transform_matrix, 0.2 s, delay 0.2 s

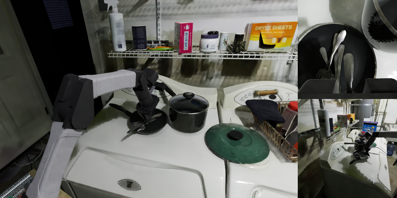R 494 -54 77, 40 -4 -91, -10 -100 0, 9. Camera -14 -373 542, 74 44 -50, 49 -87 -5
matrix: 0.910 -0.097 0.403 0.494 -0.090 -0.995 -0.036 -0.054 0.404 -0.003 -0.915 0.077; gripper: 0.009

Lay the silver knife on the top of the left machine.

matrix: 0.900 -0.097 0.425 0.481 -0.090 -0.995 -0.036 -0.053 0.426 -0.006 -0.905 0.100; gripper: 0.000
